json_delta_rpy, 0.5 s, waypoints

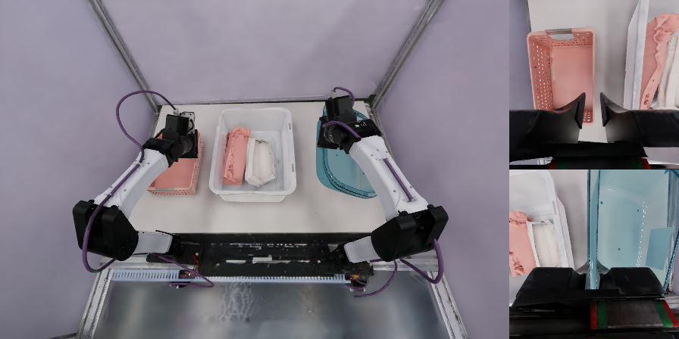R 369 -217 232, 64 0 -76, -7 -100 -7, 11. L 354 275 172, 66 10 -74, 5 -99 -9, 29. Camera -106 -24 859, 49 6 -87, 6 -100 -3

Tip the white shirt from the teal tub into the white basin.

{"right": {"position": {"x": -0.9, "y": -27.1, "z": -149.3}, "rotation": {"roll": -23.7, "pitch": 6.3, "yaw": 1.2}, "grip": 0.00}, "left": {"rotation": {"roll": 0.0, "pitch": 0.1, "yaw": -0.1}}}
